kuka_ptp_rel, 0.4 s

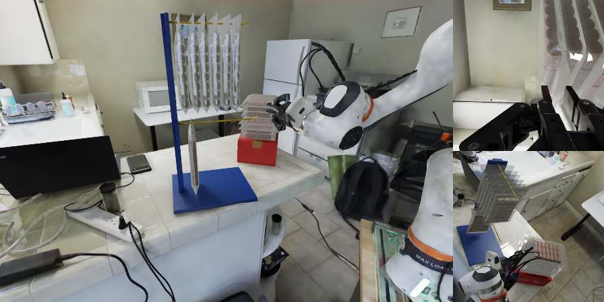R joints 4 -27 -10 -154 -141 132 56, 537 -140 265, 84 -54 1, 1 0 -100, 21. Camera 264 652 466, 46 -78 -42, -86 -51 0

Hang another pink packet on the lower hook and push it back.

PTP_REL {A1 -0.01, A2 0.81, A3 -0.24, A4 0.70, A5 -0.40, A6 0.07, A7 0.36}
GRIP(21.1)
